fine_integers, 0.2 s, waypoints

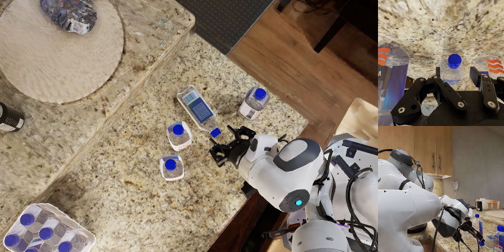R 450 34 64, 64 -27 -72, 38 92 -1, 60. Camera 425 246 1150, 11 -17 -98, -85 -53 0
44967,3449,6370,4616,23315,-1981,6009

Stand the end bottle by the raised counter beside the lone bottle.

46090,3403,4474,4624,23587,-1810,6012
